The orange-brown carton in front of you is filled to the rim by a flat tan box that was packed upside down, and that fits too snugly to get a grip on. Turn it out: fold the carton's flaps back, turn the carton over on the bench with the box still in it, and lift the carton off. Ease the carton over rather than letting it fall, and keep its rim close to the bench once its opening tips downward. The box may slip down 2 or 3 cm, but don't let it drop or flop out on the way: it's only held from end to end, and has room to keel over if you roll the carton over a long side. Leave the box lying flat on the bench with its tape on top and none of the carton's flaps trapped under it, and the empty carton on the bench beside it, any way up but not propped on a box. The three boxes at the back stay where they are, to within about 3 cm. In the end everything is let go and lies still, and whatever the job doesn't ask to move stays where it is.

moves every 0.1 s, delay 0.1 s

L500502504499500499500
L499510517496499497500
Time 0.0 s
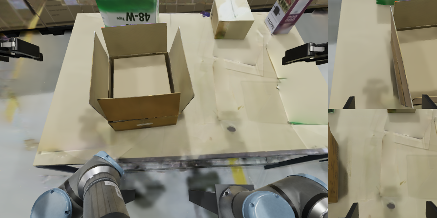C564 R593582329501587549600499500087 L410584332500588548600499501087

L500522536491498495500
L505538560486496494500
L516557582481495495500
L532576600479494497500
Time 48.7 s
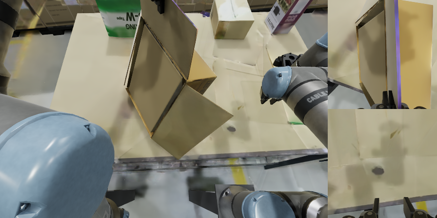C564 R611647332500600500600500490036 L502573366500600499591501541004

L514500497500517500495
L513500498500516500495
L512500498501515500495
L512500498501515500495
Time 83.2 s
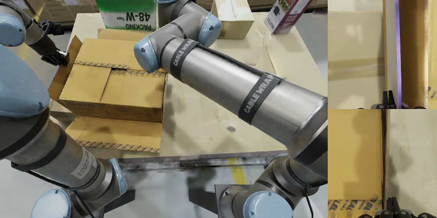C564 R510637364500600500599500490004 L396648375521598498597479490004

R525499498 L525499499
R523499498 L523499499
R523499498 L523499499
R523499497 L524499499
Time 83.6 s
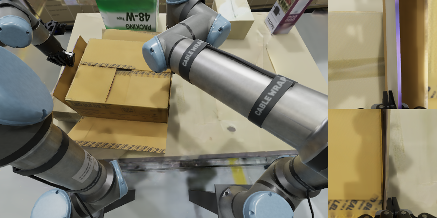C564 R516637364500600500599500490004 L401648375521598498597479490004

R524499497 L524499498
R524499497 L525499498
R524499498 L525499498
R524499498 L525499499
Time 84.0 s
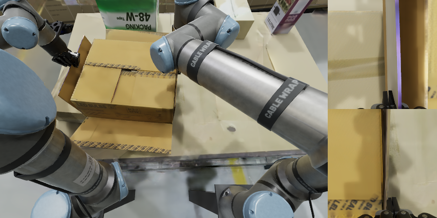C564 R521637363500600500599500490004 L407648374521598498597479490004

R525499498 L525499499
R523499498 L524499499
R523499498 L524499499
R523499497 L524500499
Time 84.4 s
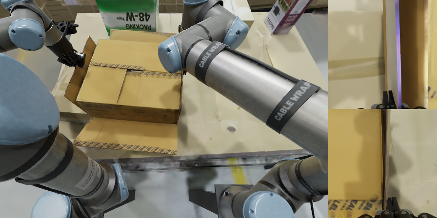C564 R527637363500600500599500490004 L412648374521598498597479490004

R524499497 L524500498
R524499497 L525500498
R525499498 L525499498
R525499498 L525499498
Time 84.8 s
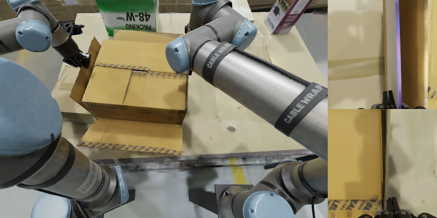C564 R532637362500600500599500490004 L418648373521598498597479490004

R525499498 L525499499
R523499498 L524499499
R523499498 L524499499
R523499497 L524499499
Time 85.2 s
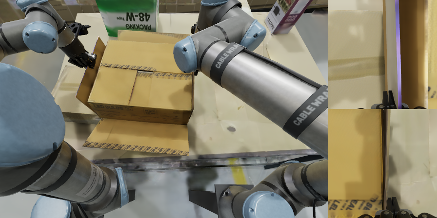C564 R538637362500600500599500490004 L424648372521598498597479490004

R524499497 L524499498
R524499497 L525499498
R524499498 L525500498
R524499498 L525500499
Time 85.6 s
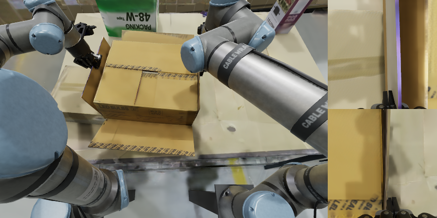C564 R545637361500600500599500490004 L430648372521598498597479490004

R524499498 L525500499
R523499498 L524499499
R523499498 L524499499
R523499498 L524499498
